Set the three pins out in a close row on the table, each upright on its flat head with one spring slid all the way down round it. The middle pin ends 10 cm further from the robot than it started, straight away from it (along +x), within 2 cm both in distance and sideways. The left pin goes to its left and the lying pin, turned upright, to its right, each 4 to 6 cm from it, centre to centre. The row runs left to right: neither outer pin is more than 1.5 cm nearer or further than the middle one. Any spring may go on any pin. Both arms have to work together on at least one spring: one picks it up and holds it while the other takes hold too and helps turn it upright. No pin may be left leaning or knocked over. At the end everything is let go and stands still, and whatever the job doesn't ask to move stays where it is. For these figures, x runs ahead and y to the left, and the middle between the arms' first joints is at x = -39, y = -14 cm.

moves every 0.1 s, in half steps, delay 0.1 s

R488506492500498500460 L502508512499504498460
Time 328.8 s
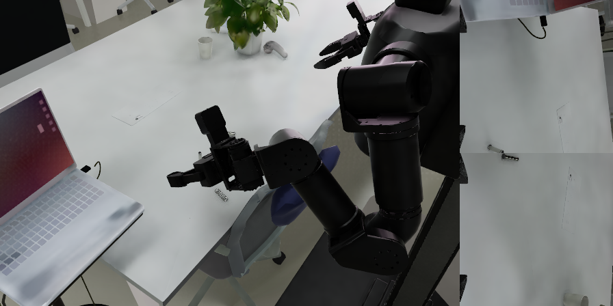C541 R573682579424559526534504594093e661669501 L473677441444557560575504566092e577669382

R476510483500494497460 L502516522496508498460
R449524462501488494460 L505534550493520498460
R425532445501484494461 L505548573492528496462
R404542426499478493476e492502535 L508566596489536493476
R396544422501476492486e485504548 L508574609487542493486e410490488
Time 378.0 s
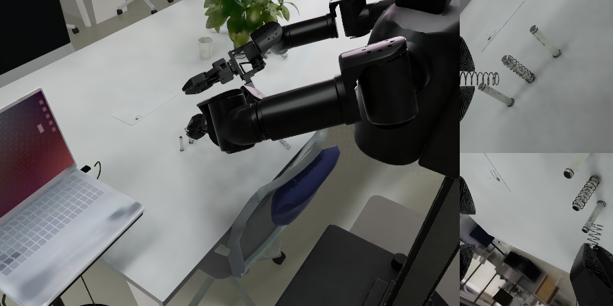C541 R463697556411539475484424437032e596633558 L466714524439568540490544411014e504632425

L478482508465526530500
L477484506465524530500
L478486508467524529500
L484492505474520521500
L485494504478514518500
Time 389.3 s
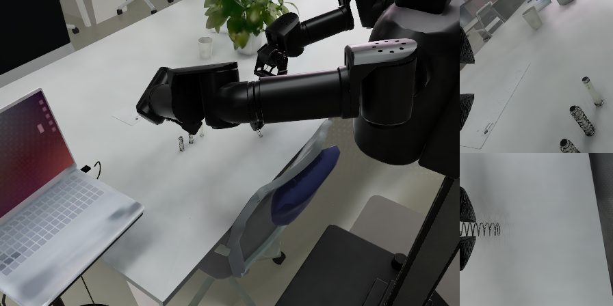C541 R523724540481597485429476434015e610630567 L449694537492554584446568451032e498617424

R420470503529486539500
R421472504530486537500
R422472502532488536500
R423474500533488535500
R422476499535488534500
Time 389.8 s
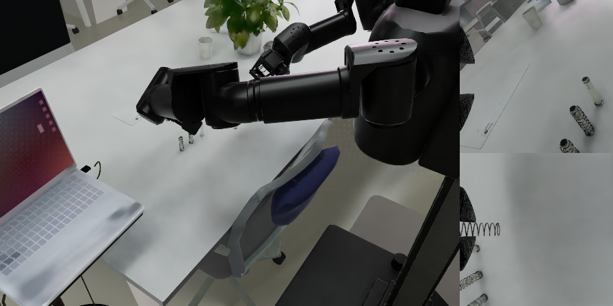C541 R501717544449585509446476420015e610632566 L449694537492554584446568451032e498617424

R424478502538490531500
R424480502539492530500
R425480506539494530500
R440490505533496522500
R450498505529498517500
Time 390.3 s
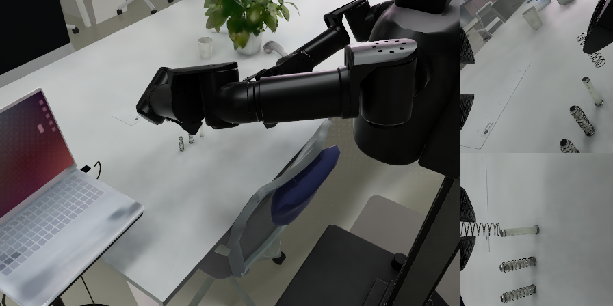C541 R483711546427562529456491410015e603637560 L449694537492554584446568451032e498617424

R467502504517498512500e482522471
R486508501508500504500
R495502504
R494496499
R496494501
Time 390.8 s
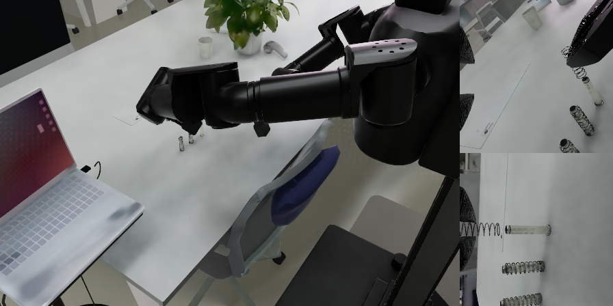C541 R476712547422550537458501409015e598641553 L449694537492554584446568451032e498617424

R497494500
R497494500
R497494500
R497496500
R498496501
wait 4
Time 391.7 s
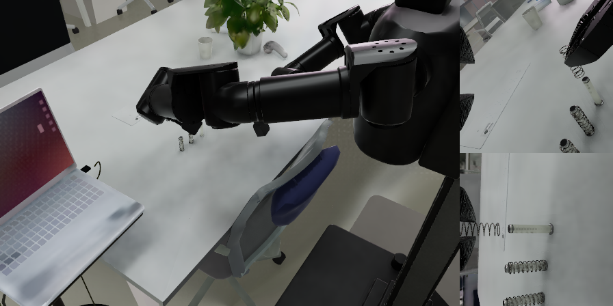C541 R475711546422550537458500409015e598641553 L449694537492554584446568451032e498617424

R503504500
R507506499
R506506498
R506508498
R503508497
R503510497
R503512497
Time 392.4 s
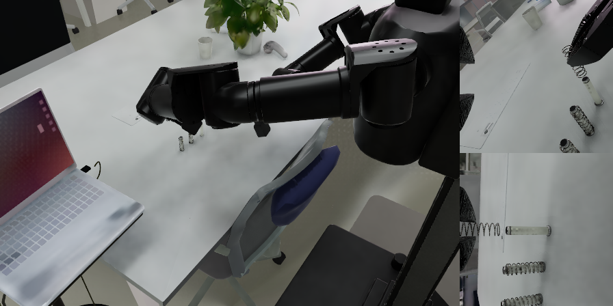C541 R476712547422550537457500410015e599642553 L449694537492554584446568451032e498617424

R501508494
R501506494
R499504496
R500504497
R499504496
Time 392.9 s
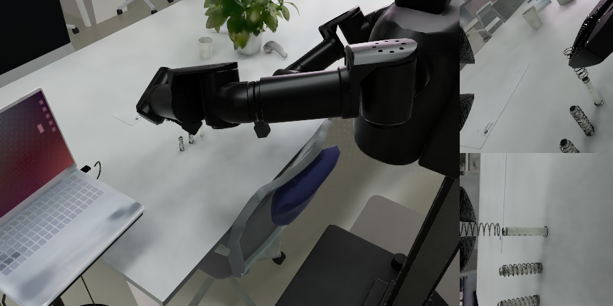C541 R476713547422550537457500410015e599642553 L449694537492554584446568451032e498617424

R500502497
hold
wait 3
R500502500
R502504499
R500508500
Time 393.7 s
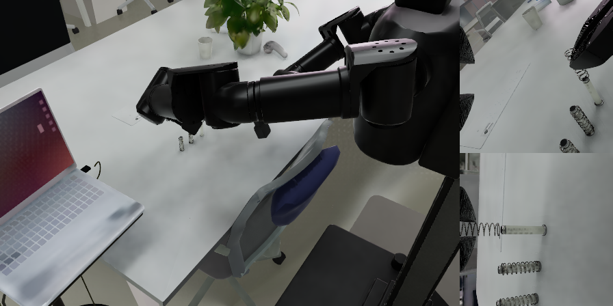C541 R476713546422550537458500409015e599642553 L449694537492554584446568451032e498617424

R500510500
R499508498
R500506497
R499504498
hold
